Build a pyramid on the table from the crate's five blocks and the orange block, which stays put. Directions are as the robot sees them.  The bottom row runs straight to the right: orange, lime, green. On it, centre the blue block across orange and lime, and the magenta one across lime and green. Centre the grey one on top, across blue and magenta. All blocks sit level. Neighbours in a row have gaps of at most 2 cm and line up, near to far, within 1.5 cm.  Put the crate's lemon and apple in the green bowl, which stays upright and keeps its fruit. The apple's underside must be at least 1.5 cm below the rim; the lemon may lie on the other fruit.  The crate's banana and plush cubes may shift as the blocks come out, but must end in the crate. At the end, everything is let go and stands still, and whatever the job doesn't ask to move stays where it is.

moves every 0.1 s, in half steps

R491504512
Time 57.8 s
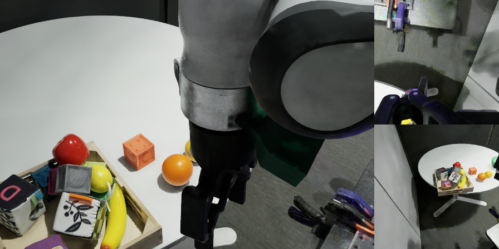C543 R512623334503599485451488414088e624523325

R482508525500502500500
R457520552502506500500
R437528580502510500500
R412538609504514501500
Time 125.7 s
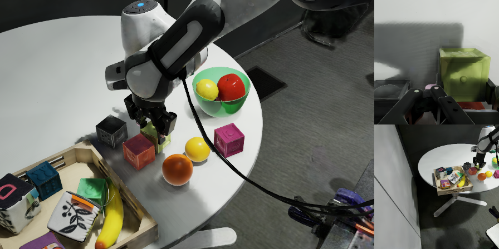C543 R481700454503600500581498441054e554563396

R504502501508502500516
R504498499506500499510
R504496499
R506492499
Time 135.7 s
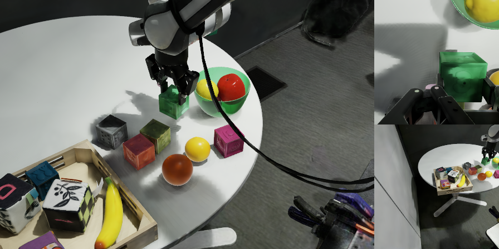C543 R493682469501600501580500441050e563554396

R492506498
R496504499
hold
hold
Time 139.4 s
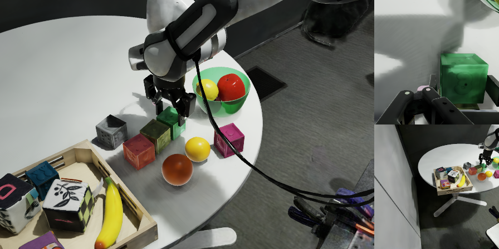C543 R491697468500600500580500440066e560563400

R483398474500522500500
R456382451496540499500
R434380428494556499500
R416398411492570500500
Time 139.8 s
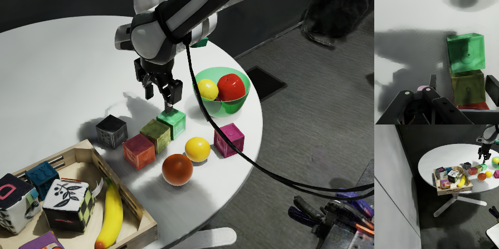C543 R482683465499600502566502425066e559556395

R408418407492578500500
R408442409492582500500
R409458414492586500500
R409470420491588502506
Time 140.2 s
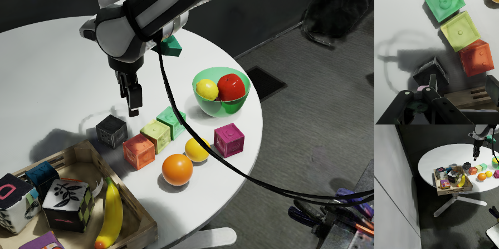C543 R467674451498600502530503405067e553553386

R407476421493590503506
R407482423493592503505
R403488423494592501500
R397498421492590500500
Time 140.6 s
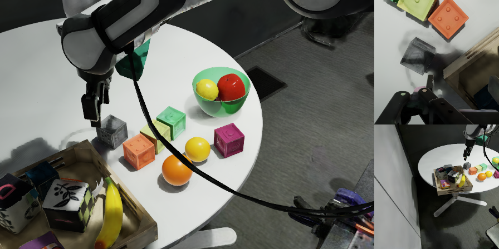C543 R452671440496600503484503401073e546554379

R393508422492588500500
R386518423494584501500
R384526422494582501500
R387538427494570501500
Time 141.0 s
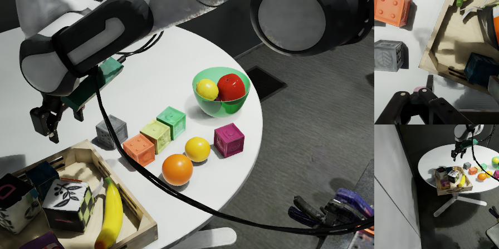C543 R436671427495600505444501417073e537560372

R393546430494560499500
R418552453494540499500
R441554470494526499500
R468540489494514499500
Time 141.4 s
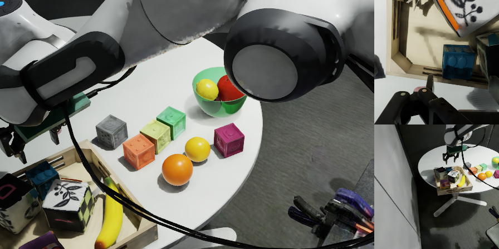C543 R424678419495600506428501430073e530570368

R484524498493508496500
R494510501493504496500
R496502499493502496500
R499500494492502498500
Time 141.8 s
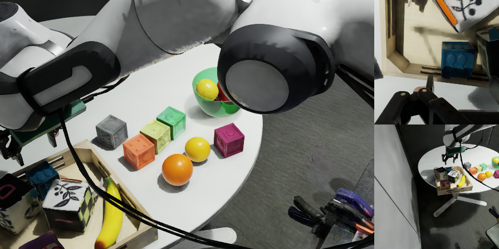C543 R423680420496600507427501432073e529574369

R502502492492502498500
R501504494492500498500
R503506497
R500504500
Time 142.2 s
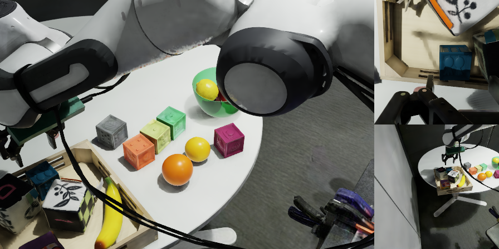C543 R423680418497600504426500433073e529575369

hold
hold
hold
hold
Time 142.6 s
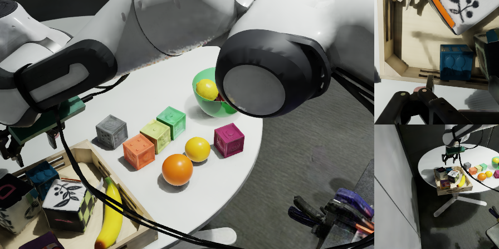C543 R423680419497600503426500432073e529576369

hold
hold
R501500496
R501500496
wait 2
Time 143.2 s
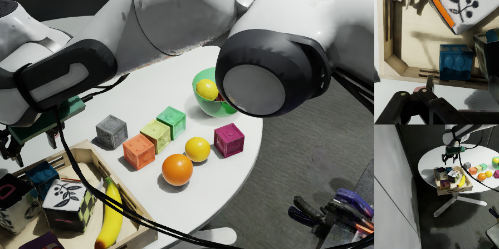C543 R423680419497600503427500432073e529576369

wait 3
R493514505
R481530510
R481558510
R481584512
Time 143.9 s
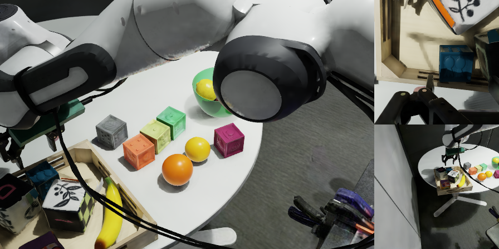C543 R422684419497600502426500432073e528579370

R484588509
R484582509
R484560507
R484542507503498505500
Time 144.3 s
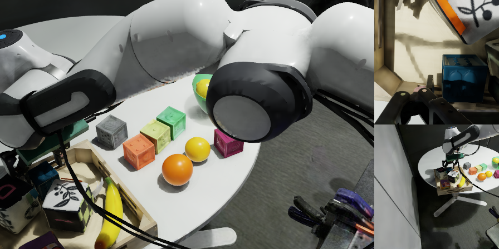C543 R424695419500600501427501432073e527588371

R489524504503500505500
R493510503505500507500
R491504504505500507500
R493502503503500505500
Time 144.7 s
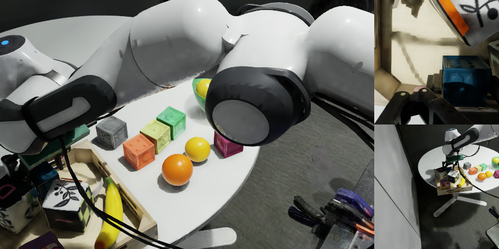C543 R423697419499600502427500432073e526589371

R496502501
R496502501
R496496501503500505460
R496492501503500505460
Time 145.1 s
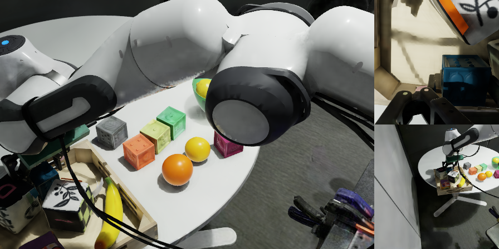C543 R423697419498600502427500432065e526589371

R498492500503500503460
R502496498502500502460
R506500501502500500460
R504500501502500500460
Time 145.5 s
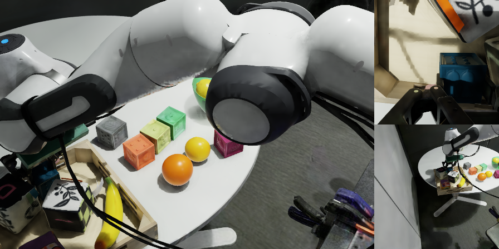C543 R422696419497600502427499432052e526588371

R504500501502500500460
R504500501
R504500501
R504500501
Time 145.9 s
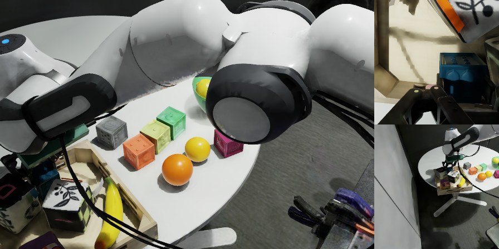C543 R422696419497600502427499432051e526588371

R504500501
R504500501
hold
hold
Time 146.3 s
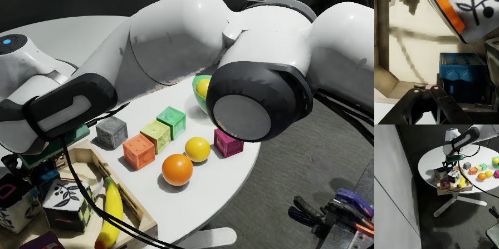C543 R422696419497600502427499432051e527587371

hold
hold
R507484497
R512468492
R512434491
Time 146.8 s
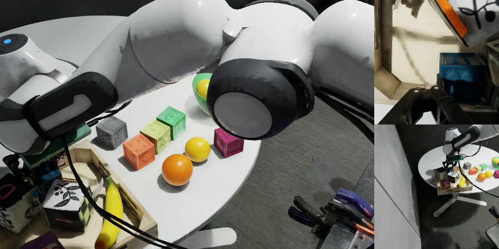C543 R424695419497600503427500432051e527585370

R509400488
R513374489
R523360489
R559370511500494498490
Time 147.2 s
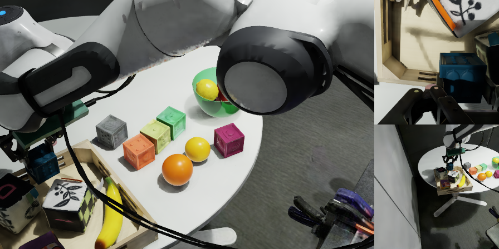C543 R424680419495600504427499432051e530573369

R591384533499492496490
R627414556499488496490
R648438571497484497490
R659464577498482500490
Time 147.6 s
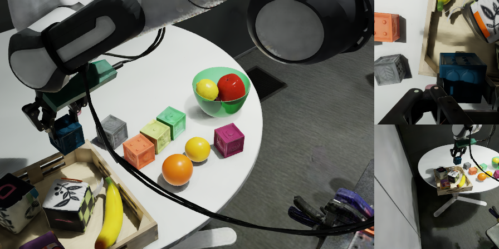C543 R441668428498600503430501428051e538557370

R656480579498480502490
R651498575500480502490
R641508573499480504490
R621522564499484504490
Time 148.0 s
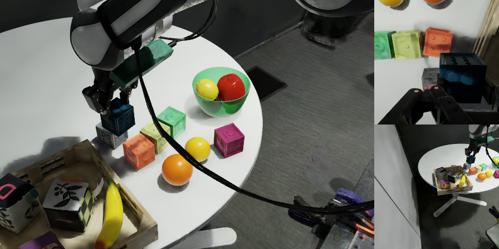C543 R466669442499600503437502423051e549548375

R602530558501486506490
R561532538501490506490
R528532523500492508490
R496516507500496508490
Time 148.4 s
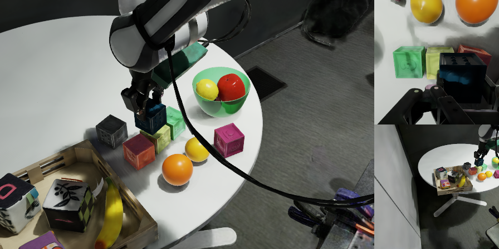C543 R481676449500600503440502420051e553546378

R477502501500496508490
R469494503500498508490
R466490505500498508490
R470490507500498508490
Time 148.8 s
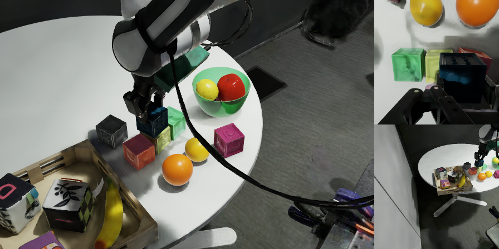C543 R481677448499600503440502420051e553546378

R470490507500498508490
R473490508
R482492508
R488496508
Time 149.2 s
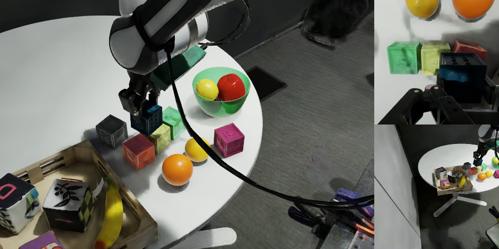C543 R478675449496600503441500419051e553546378

R494500507
R497504503
R500506500
R500506500
R500506500
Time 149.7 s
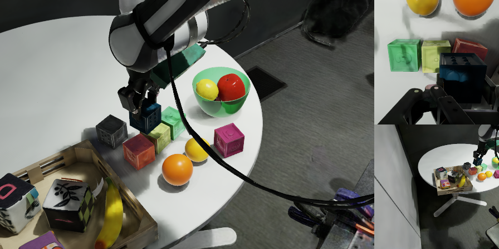C543 R477675449496600503441500419051e553546379

R500504500
hold
hold
hold
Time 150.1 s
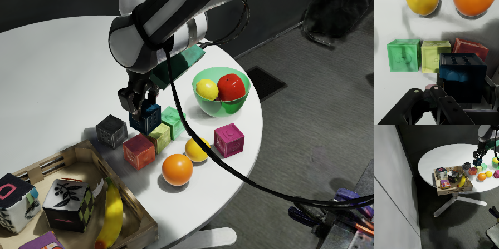C543 R477676449496600503441500419051e553547379

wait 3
R495516503
R490530508
R490542508
R492550506
R495544505
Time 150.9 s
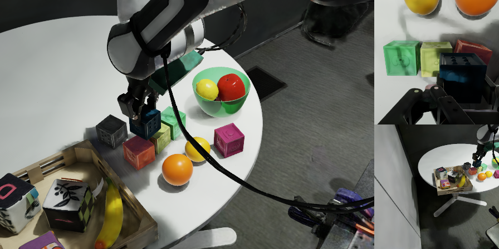C543 R477681449497600502441500419051e551549381

R495534503
R498520500
R500510498
R500504498
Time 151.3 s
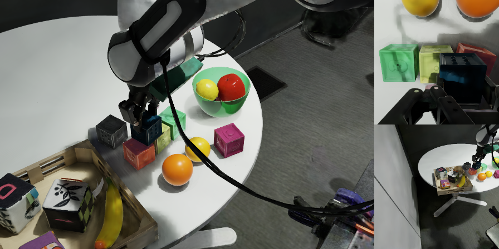C543 R477684449498600501441500419051e550551381

hold
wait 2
R500502498502500502516
R500502498502500502516
R500500498502500502516
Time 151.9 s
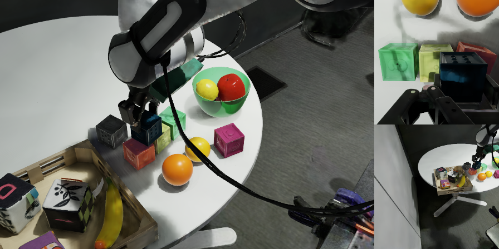C543 R477685449497600502441500419062e550551381

R503500497502500500510
R505498497
R504496499
R502494498
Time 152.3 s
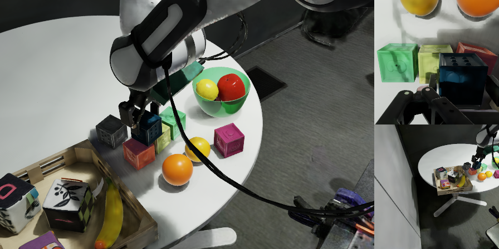C543 R477685449496600503441500419067e550551381

R502494498
R502494498
R502494498
R504496499
R504498499
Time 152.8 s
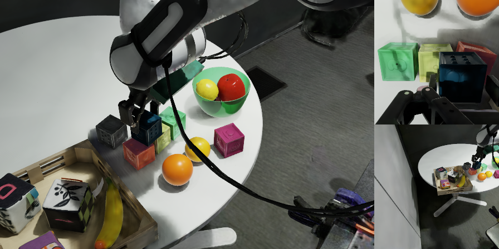C543 R477685449496600503441500419067e550551381

R504500499
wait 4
R505484497
R510466494
R520434494498494498500
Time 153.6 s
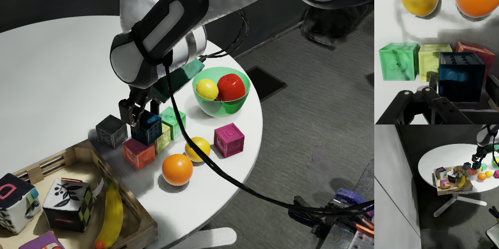C543 R478683449496600503441500419067e551549380

R530406495498488498500
R559406501498466498500
R589416506497448495500
R618450506497430493500
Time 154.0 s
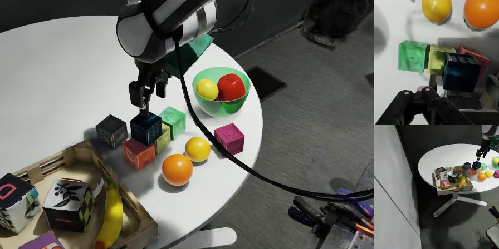C543 R485670450498600502455501410067e558542378

R631478503495418493500
R632506497495412493506
R627520494495408493506
R618534494499408494500
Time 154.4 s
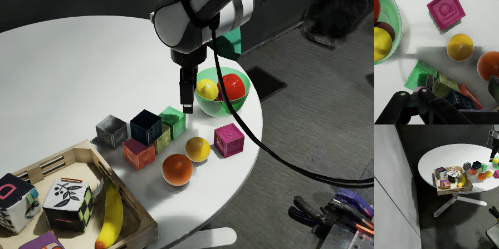C543 R505670450503600499497499400073e567536378

R611542499501408496500
R598552502502418498500
R587560503504428501500
R558556507503450503500
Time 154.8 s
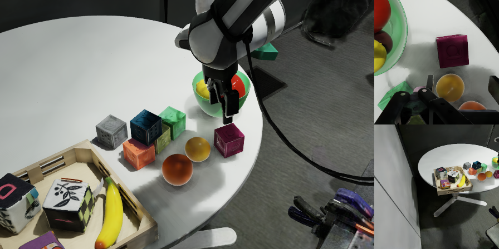C543 R523678450507600500536497407073e571535380

R533552508505466505500
R506536510505480507500
R489524512505488507500
R484514515503494505500
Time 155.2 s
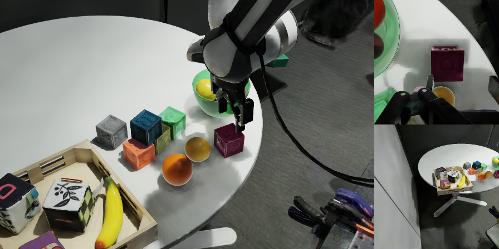C543 R527683449507600501546497411073e572535381

R484510517503496505500
R484508517503498505500
R486508517503498505500
R486508517
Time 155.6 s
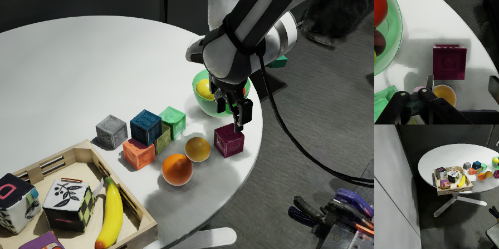C543 R526683449506600502547499412073e572536381

R491508514
R493506511
R496504507
R497500503
